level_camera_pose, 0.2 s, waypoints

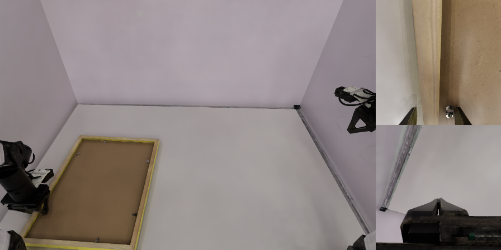R 479 431 489, -17 95 28, -87 -1 -49, 0. L -451 664 361, 1 100 -2, 100 -1 -5, 42. Camera 688, 1 65 76, 100 -1 0
R620608372483595528413499451000 L387666340501600498600499495042

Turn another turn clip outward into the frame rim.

L387666341500600499600500495033
